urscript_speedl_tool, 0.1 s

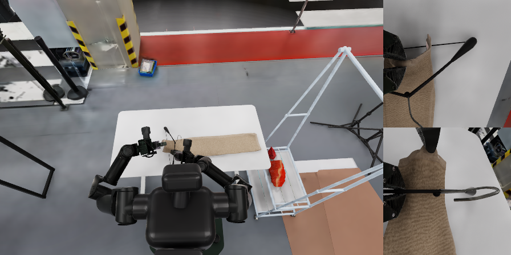R -135 1322 588, -47 67 57, 87 48 16, 5. L -196 1267 617, 36 80 49, 91 -42 1, 9. Camera 1411, 0 86 51, 100 0 0

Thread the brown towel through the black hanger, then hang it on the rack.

speedl(in_tool([0.028, 0.026, -0.015, -0.13, 0.04, -0.06]), a=5) # right
rq_move(255) # right
speedl(in_tool([0.016, 0.033, -0.015, -0.03, 0.03, 0.01]), a=5) # left
rq_move(255) # left
